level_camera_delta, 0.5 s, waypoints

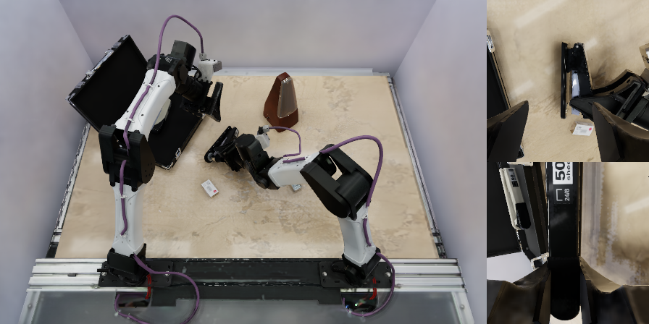R -75 908 532, -48 51 71, 44 85 -30, 25. L -109 811 610, 46 86 23, 82 -32 -48, 72. Camera 955, 0 88 48, 100 0 0

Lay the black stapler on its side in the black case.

R469464518512498517475 L500500500
